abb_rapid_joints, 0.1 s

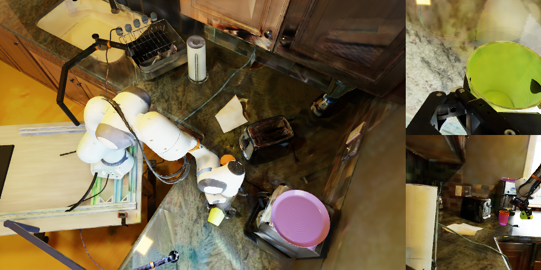R joints -24 20 -3 -121 -30 136 117, 481 -317 48, -17 -32 -93, 85 -52 2, 70. Camera 375 -519 1281, 5 45 -89, 100 -7 2
MoveAbsJ [-24.3,19.8,-2.7,-120.7,-30.2,136.4,117.2], vmax, fine, tool0;
g_MoveTo 69.9;

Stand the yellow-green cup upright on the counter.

MoveAbsJ [-24.8,17.2,-1.8,-120.6,-28.2,133.0,114.5], vmax, fine, tool0;
g_MoveTo 29.4;
